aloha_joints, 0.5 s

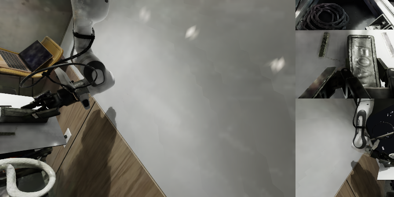R joints 4 26 -2 -128 4 105 2, 315 32 84, -75 2 -66, 4 100 0, 47. Camera 171 -441 464, 85 48 -22, 52 -66 54
[0.078, 0.446, -0.028, -2.228, 0.066, 1.840, 0.038, 0.53]

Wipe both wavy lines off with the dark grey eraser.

[0.078, 0.446, -0.028, -2.228, 0.066, 1.840, 0.038, 0.79]
